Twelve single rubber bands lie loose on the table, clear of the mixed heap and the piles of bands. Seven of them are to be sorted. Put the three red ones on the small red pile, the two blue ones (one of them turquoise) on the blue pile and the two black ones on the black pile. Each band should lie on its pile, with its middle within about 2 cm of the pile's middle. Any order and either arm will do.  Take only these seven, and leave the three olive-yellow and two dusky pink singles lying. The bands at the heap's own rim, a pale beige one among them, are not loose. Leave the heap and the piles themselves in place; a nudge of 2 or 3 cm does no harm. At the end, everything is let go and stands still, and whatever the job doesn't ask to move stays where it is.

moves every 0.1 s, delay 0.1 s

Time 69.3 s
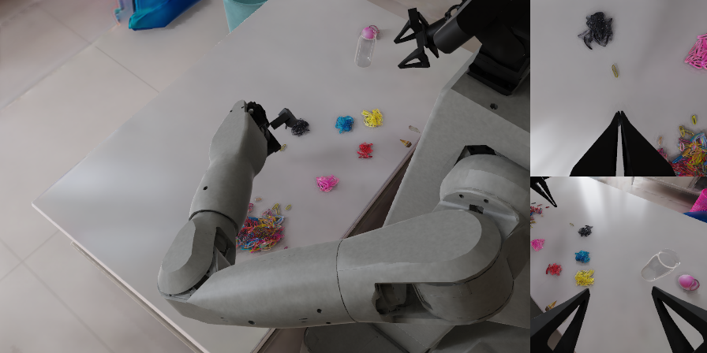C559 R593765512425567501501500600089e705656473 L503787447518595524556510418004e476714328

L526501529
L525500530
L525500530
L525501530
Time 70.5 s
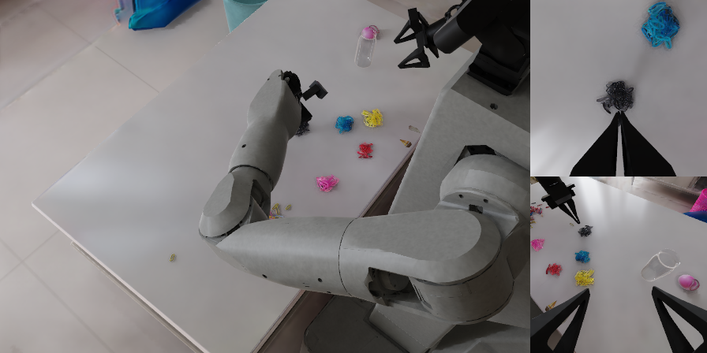C559 R593765512425567501501500600089e705656473 L523792472517596523556510418004e490721355

L505509502
L502509502
L501508502
L501508502
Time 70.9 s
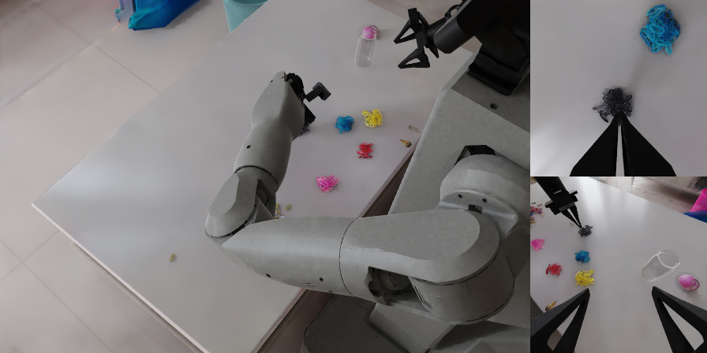C559 R593765512425567501501500600089e705656473 L525795473518596523556509418004e493723356

L502506502
L502505502
L502505502
L501503502
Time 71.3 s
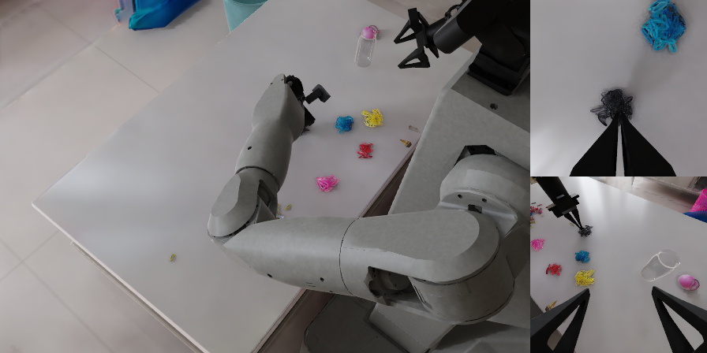C559 R593765512425567501501500600089e705656473 L525797473519596523556509418004e494723356

L501501501
hold
hold
hold
hold
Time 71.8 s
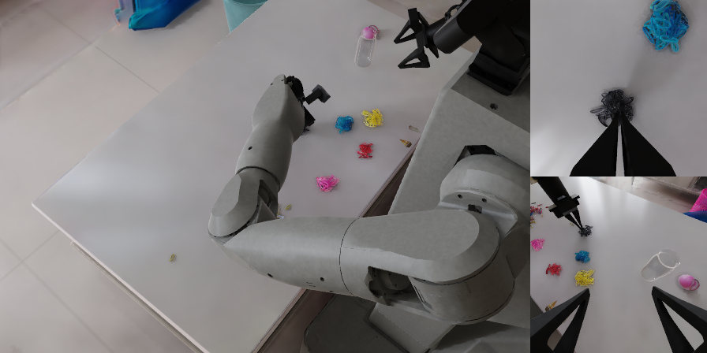C559 R593765512425567501501500600089e705656473 L525798473518596523556509418004e494723356

hold
L501500501500500500514
L501500501500500500510
hold
hold
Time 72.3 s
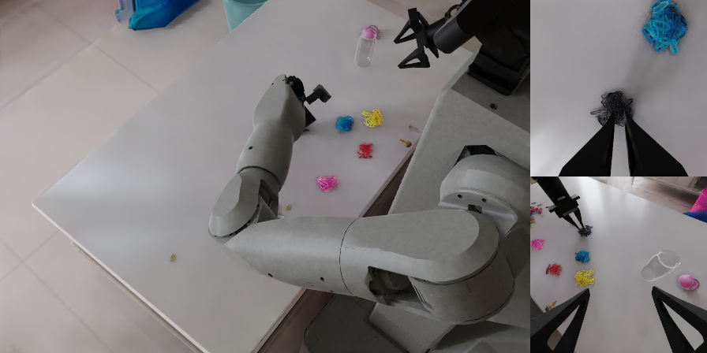C559 R593765512425567501501500600089e705656473 L526798473518595523556510417014e494724356

hold
hold
L498489498501498498513
L498478497503496496513
L491476490506492492508
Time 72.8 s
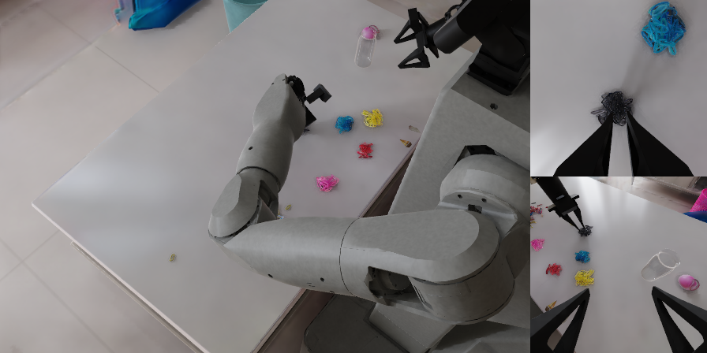C559 R593765512425567501501500600089e705656473 L527795473519595525556510418022e493724354

L484482482508489489500
L481495472507487489500
L482506467506486490500
L486507467506485491500
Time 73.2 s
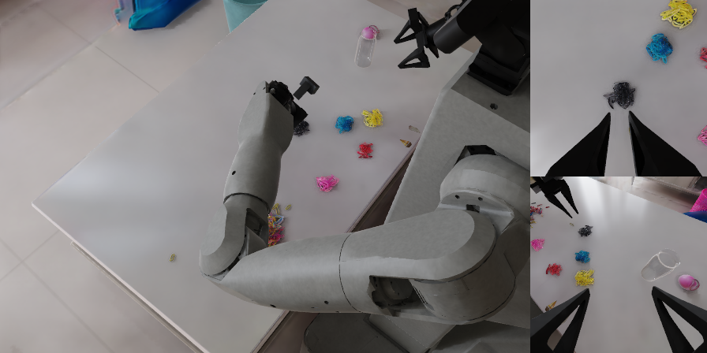C559 R593765512425567501501500600089e705656473 L520786469526588541570512429027e491728340

L488505468506485492500
L487504469504483495500
L486505469501482497500
L488506470499482497500
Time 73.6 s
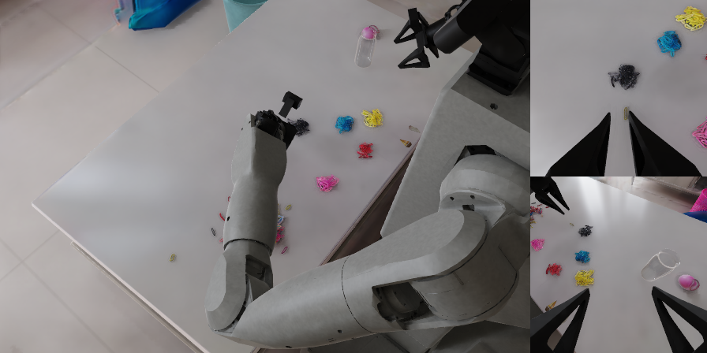C559 R593765512425567501501500600089e705656473 L512786459521581554586511449027e495737321

L488505472499482497500
L488504473499482498500
L489504472499482498500
L491505472499482498500
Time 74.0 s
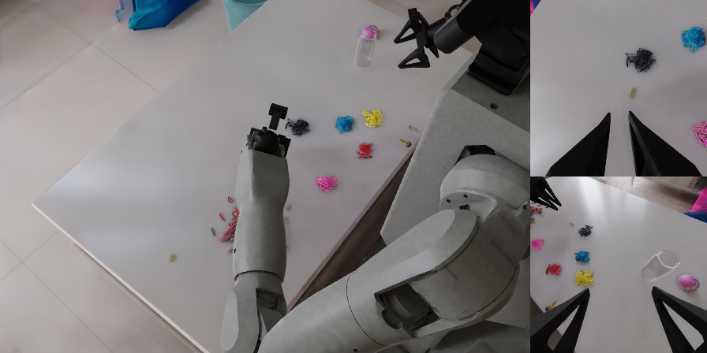C559 R593765512425567501501500600089e705656473 L505786449507581558596510475027e502743309

L491505472499482498500
L492506473499482498500
L485501472499482498500
L469494472498480502500
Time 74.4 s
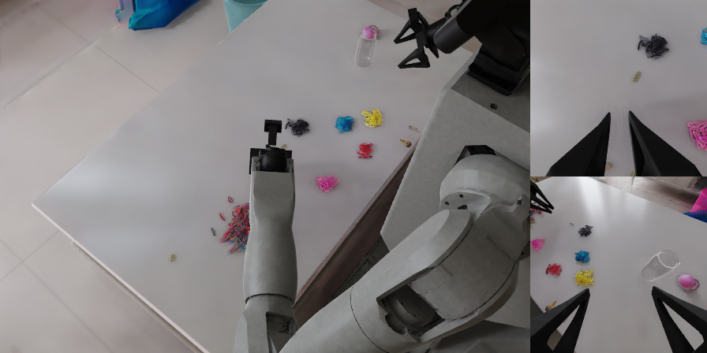C559 R593765512425567501501500600089e705656473 L502789439495582557600506500027e507745299

L477498472496482500500
L488502475493485497500
L487500478490486497500
L486497481488488496500e464474506
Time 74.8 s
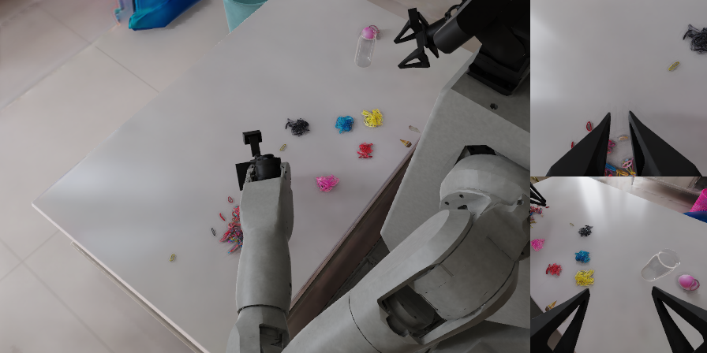C559 R593765512425567501501500600089e705656473 L494790427481586547596507526027e502740294

L476491483488488497500e465474509
L470490482488487496500
L474494480487488495500
L486499488492494497500e441438514
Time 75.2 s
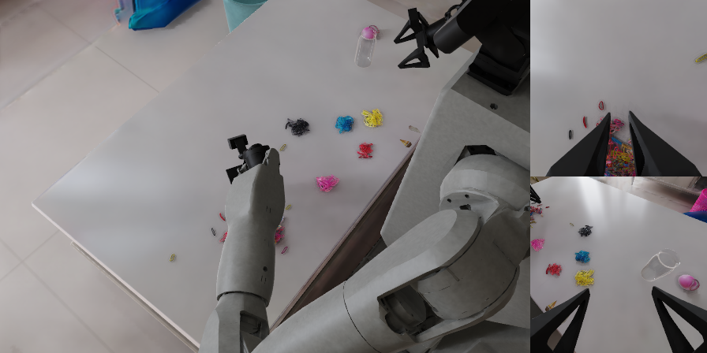C559 R593765512425567501501500600089e705656473 L487788420480594529591507541027e491732297

L487504484495496498500e445439507
L474499482496495500500e451442502
L467498481498495501500e458447497
L467499481499496501500e466454495
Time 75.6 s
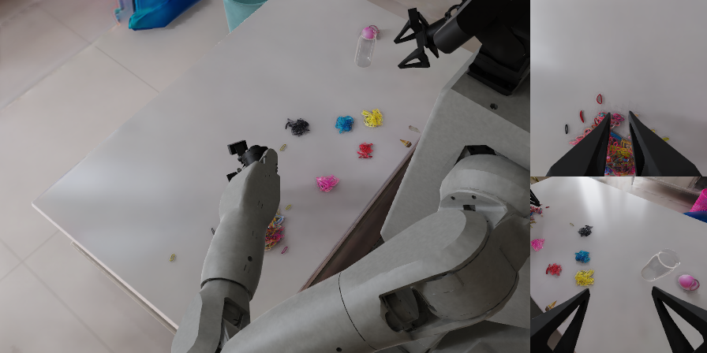C559 R593765512425567501501500600089e705656473 L488791417483596524591506542027e481722298

L474498486499497501500e475463496
L481499494e483474502
L488499503
L495500508
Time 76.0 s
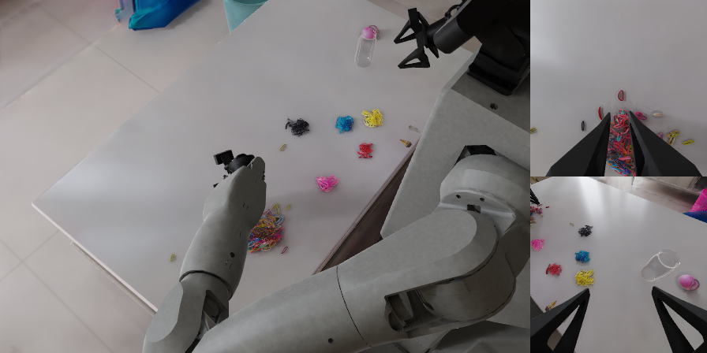C559 R593765512425567501501500600089e705656473 L480793411481596521589508545027e473711298

L499504506
L501507504e493490509
L501507502e492488509
L498499504
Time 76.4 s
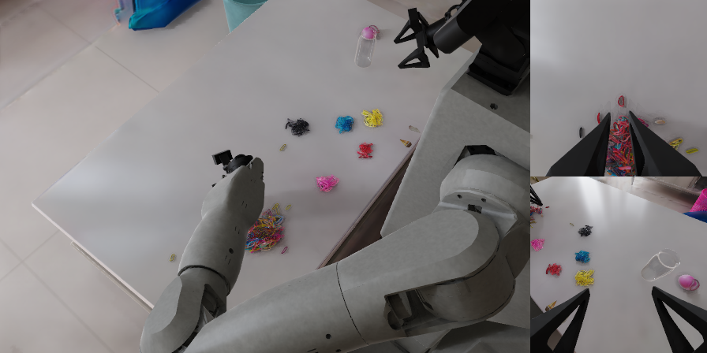C559 R593765512425567501501500600089e705656473 L481796412482596521589507544027e472710300

L494491509
L497495505
L500499502
hold
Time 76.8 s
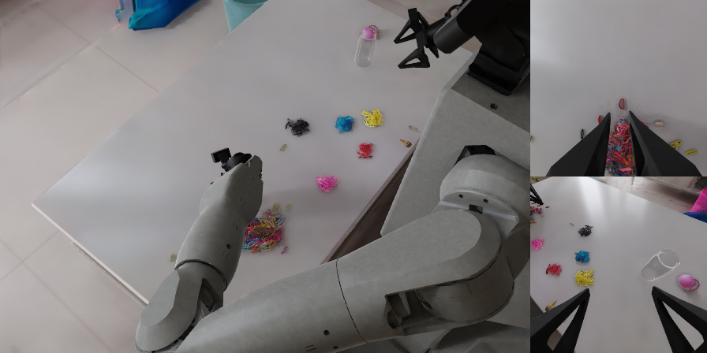C559 R593765512425567501501500600089e705656473 L479795414481596522589508545027e470708301

hold
L501504505
L500510508501501499500
L499511508
L499510504
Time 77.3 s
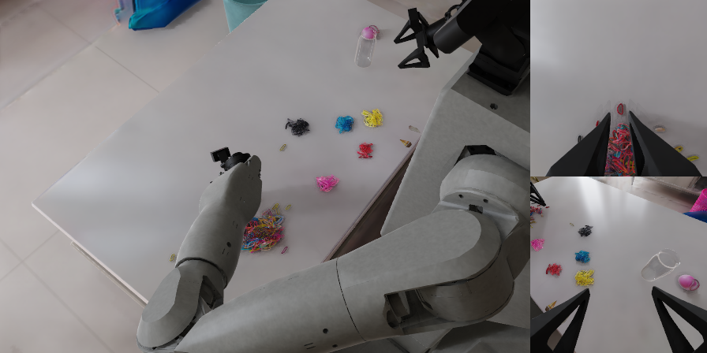C559 R593765512425567501501500600089e705656473 L479797416482596523589506544027e471708303

L500508502
L500506501
L501504500
L501503500
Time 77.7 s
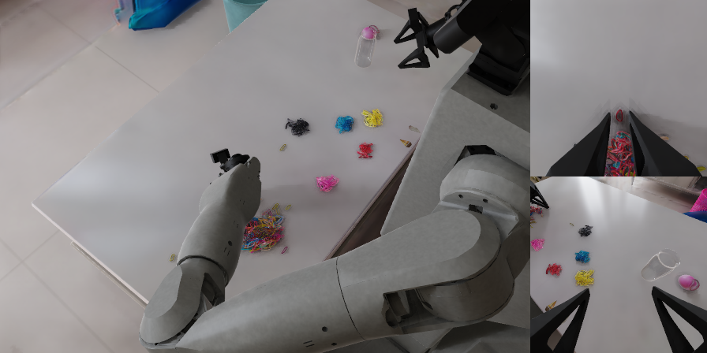C559 R593765512425567501501500600089e705656473 L479800417482596523590506544027e471709304

L500503500500500500495
L500504500500500500495
L500503500500500500492
L499503499500499500492
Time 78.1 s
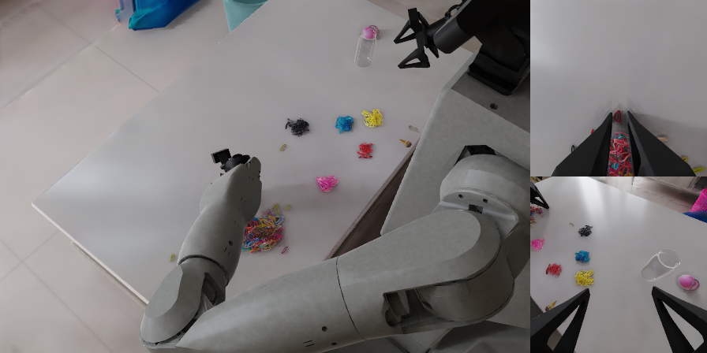C559 R593765512425567501501500600089e705656473 L479800417483596523590506544020e471710305

L498503499500499501492
L499503498500500500494
L499503499500500500495
L500503499500500500495
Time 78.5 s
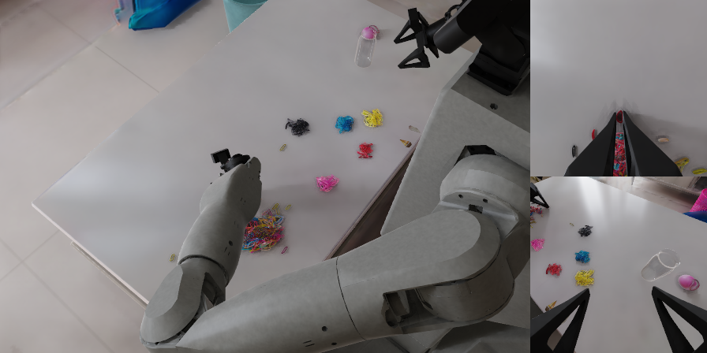C559 R593765512425567501501500600089e705656473 L479800417482596523590506544009e471710305

L501503499500500500495
L501503499500500500495
L501497499500500500506
L501492499
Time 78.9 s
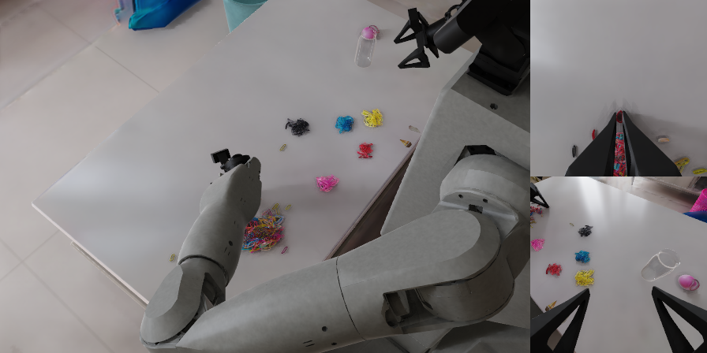C559 R593765512425567501501500600089e705656473 L479800417482596523590507544009e471710304

L500481499
L499472500
L496478501
L494488502
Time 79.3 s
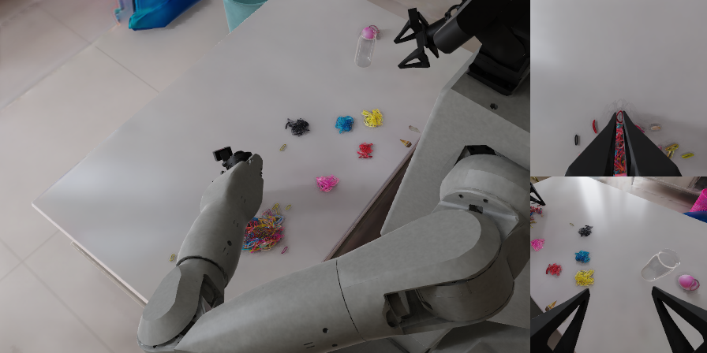C559 R593765512425567501501500600089e705656473 L480795416483596523590506544009e470708303

L498497500
L501500497
L500500498
hold
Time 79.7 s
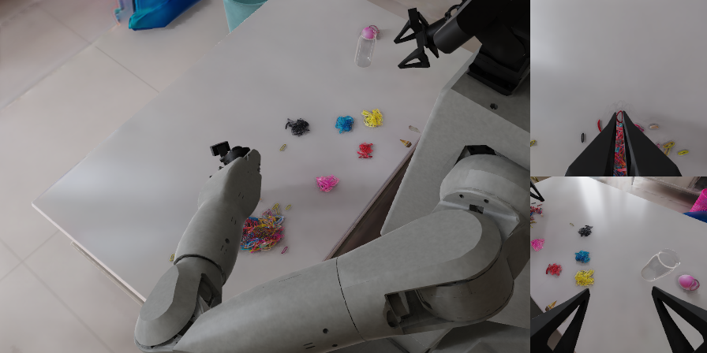C559 R593765512425567501501500600089e705656473 L479792417482596523590506544009e470707303

hold
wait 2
L507492503500501500508
L515486506500503500500
L527487512501506500500
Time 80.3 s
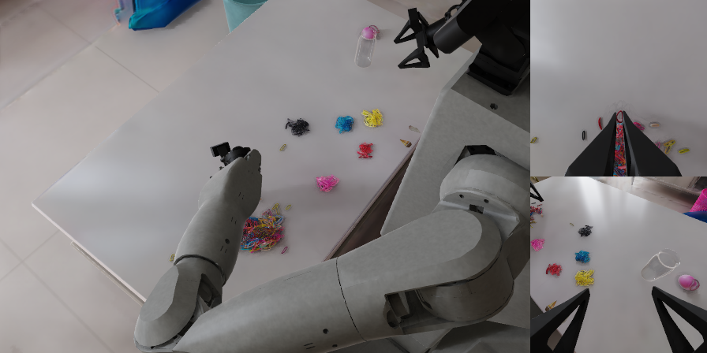C559 R593765512425567501501500600089e705656473 L480792416482596522590507543009e470707304

L530490515502507500500e497497516
L535494518502508500500e498498520
L534494518502509501500
L533494519502509500500
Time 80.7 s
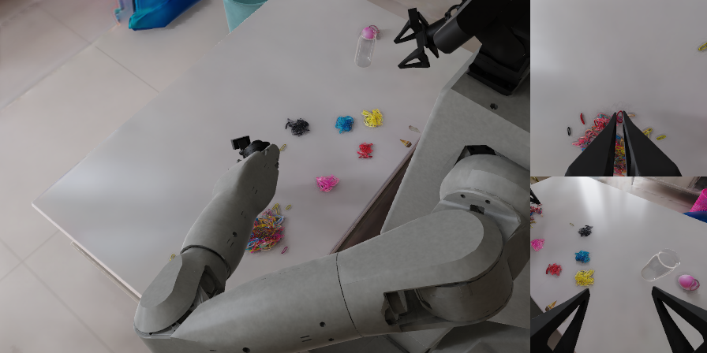C559 R593765512425567501501500600089e705656473 L492789420484596524594506535009e469707308

L533497517501509501500
L534499516501510501500
L536499517502511500500
L536498517502511500500
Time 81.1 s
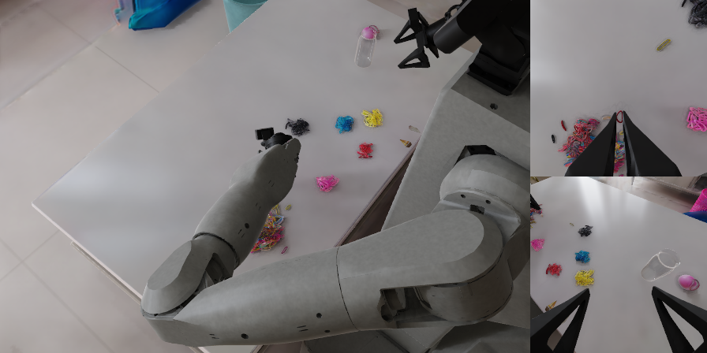C559 R593765512425567501501500600089e705656473 L504789426486595527597507523009e471709315

L535498516502510500500
L535498516502511500500
L536497516502511500500
L535497516502511500500
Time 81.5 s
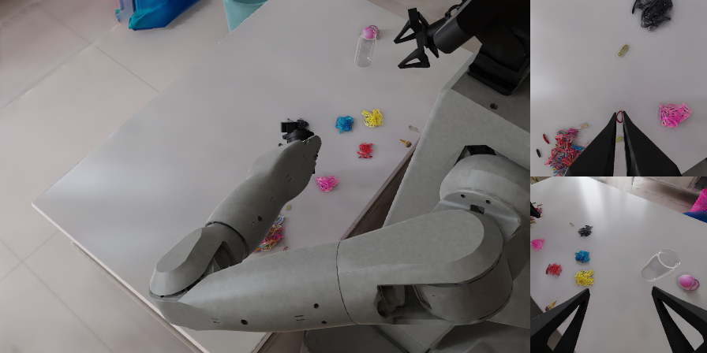C559 R593765512425567501501500600089e705656473 L518789431490595531599507509009e473711322

L536497517502511500500
L535498517501511500500
L536498517501511500500
L535497517502510500500
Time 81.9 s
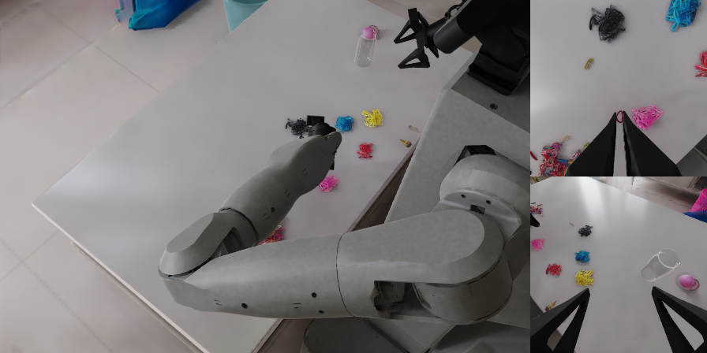C559 R593765512425567501501500600089e705656473 L532788436495594533600507494009e475713331

L534498516502510500500e511508521
L535498515502510500500
L535499515502509500500
L538500514501509499500
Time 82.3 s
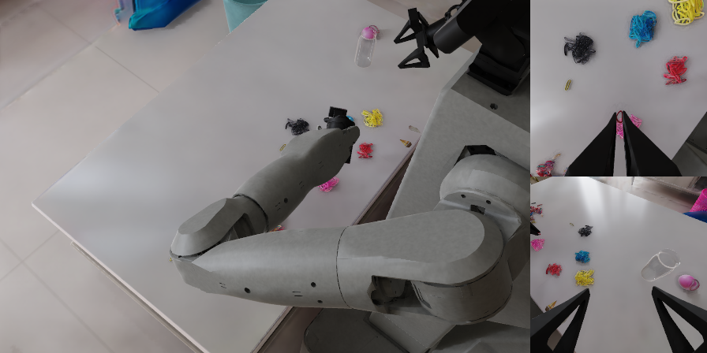C559 R593765512425567501501500600089e705656473 L544787443499593536598508481009e479715340

L537500514501509499500
L536499515501508499500
L535499515501508500500
L535501516501507500500
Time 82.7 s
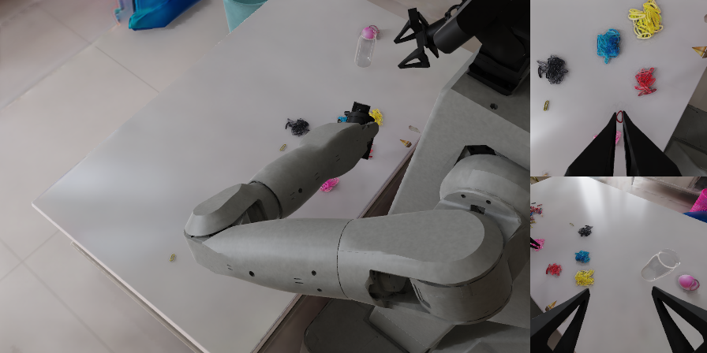C559 R593765512425567501501500600089e705656473 L557788447504593536595508470009e484717349

L534503514501505500500
L523502510501503500500
L519506506
L515510505
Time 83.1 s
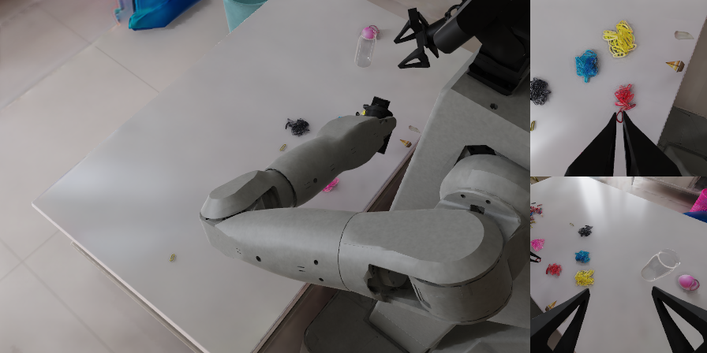C559 R593765512425567501501500600089e705656473 L568789452506593537593508465009e490719356

L514510506
L514507505
L509506504
L504507503
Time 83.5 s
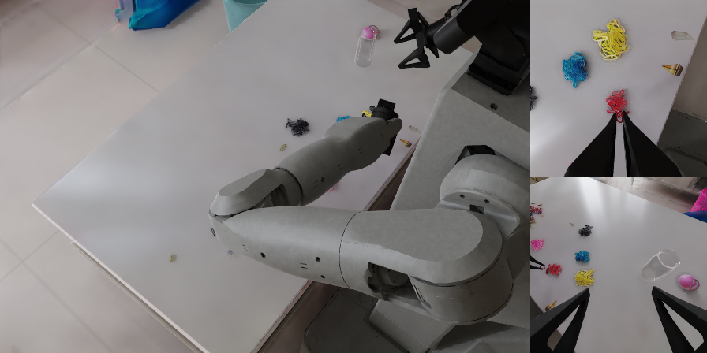C559 R593765512425567501501500600089e705656473 L573792453506593536593508464009e493721359

L502508502
L502508501
L503507501
L504504501
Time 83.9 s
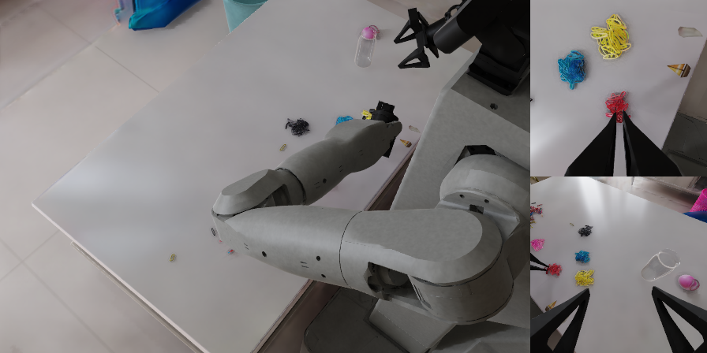C559 R593765512425567501501500600089e705656473 L572796453505593536593509465009e494722359

L504503501e505507496
L503503501e505508496
L503503499
L502502499
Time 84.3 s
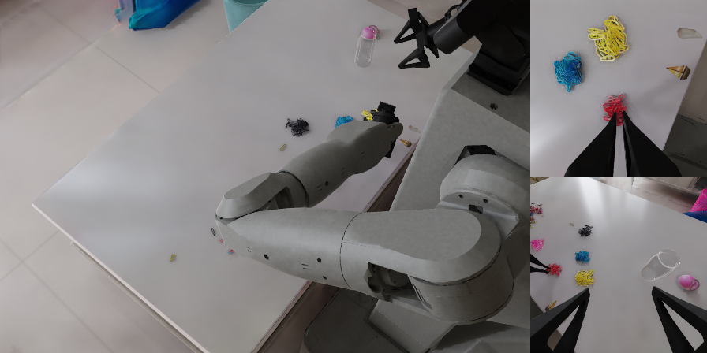C559 R593765512425567501501500600089e705656473 L573797454506593537593508465009e496724358

hold
hold
L500500501500500499514
L500500501500500499510
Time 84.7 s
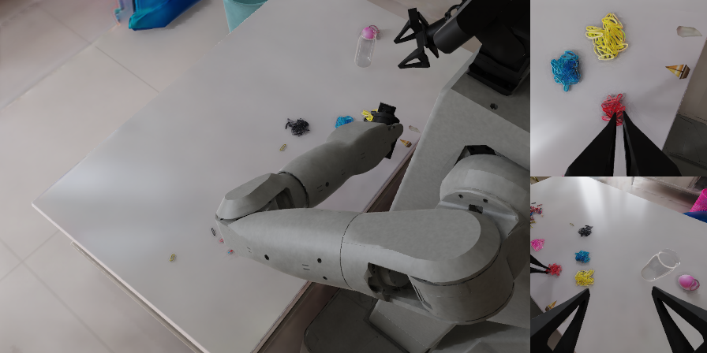C559 R593765512425567501501500600089e705656473 L574797454506593537593508465012e496724358

L499500501500500500505
hold
hold
hold
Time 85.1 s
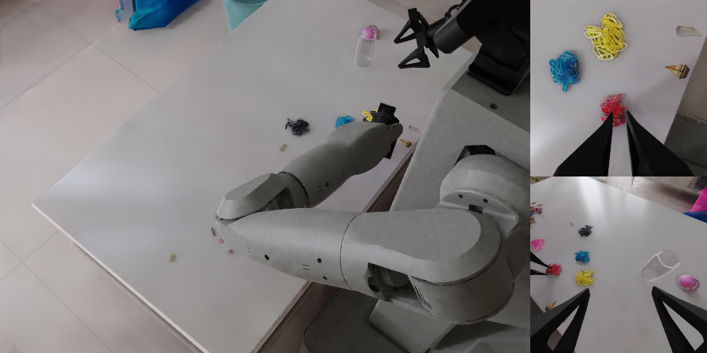C559 R593765512425567501501500600089e705656473 L574797454506593537593508464020e496724358

L499489499501499500500
L498478498503499499500
L488477492505498498500
L477482485507496497500
L467490481508494498500
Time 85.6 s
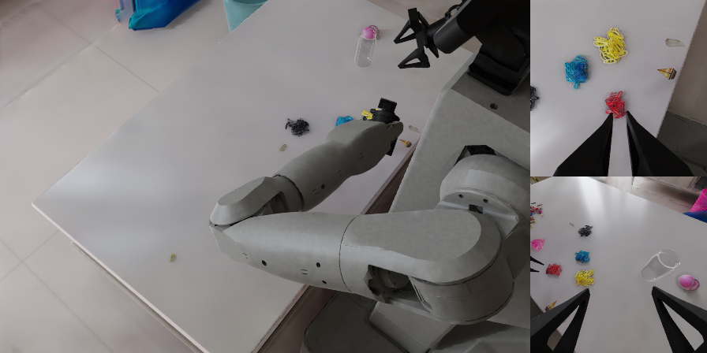C559 R593765512425567501501500600089e705656473 L572790452508590542594507467020e492723353

L464496480508494498500e481504450
L466499480508494498500e488509447
L470503477508493497500
L474507472505494497500
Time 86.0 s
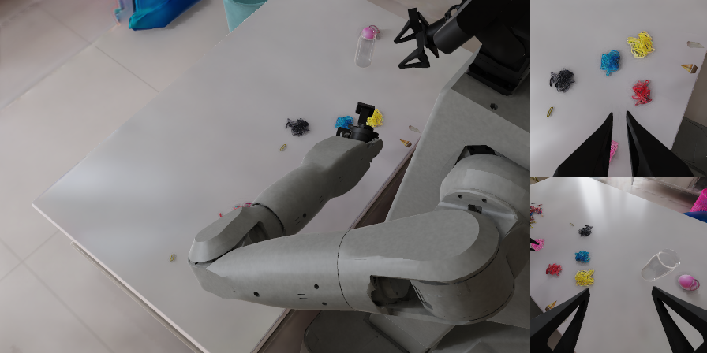C559 R593765512425567501501500600089e705656473 L557786447505583555597510476020e485724336

L471504476504493498500e497507451
L468500480503492499500e502510453
L469502477501492499500
L474508471498492499500
